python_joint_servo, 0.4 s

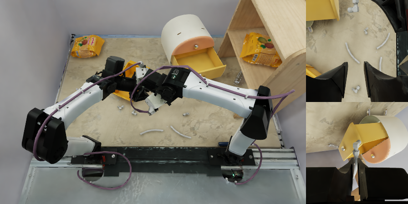R joints 64 98 91 -73 35 -67, 258 -64 219, 56 -12 -82, 68 63 37, 7. L joints -25 74 49 -17 49 31, 241 62 169, 11 -89 -45, -98 -16 8, 37. Camera -168 31 879, 46 1 -89, 1 -100 -1
right.servo_j([1.112, 1.715, 1.592, -1.269, 0.603, -1.165])
right.gripper.move(0.007)
left.servo_j([-0.433, 1.298, 0.854, -0.304, 0.861, 0.533])
left.gripper.move(0.037)

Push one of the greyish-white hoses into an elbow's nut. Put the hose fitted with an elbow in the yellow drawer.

right.servo_j([0.463, 1.703, 1.708, -1.135, -0.203, -1.695])
right.gripper.move(0.000)
left.servo_j([-0.313, 1.320, 0.742, -0.563, 0.230, 0.492])
left.gripper.move(0.040)
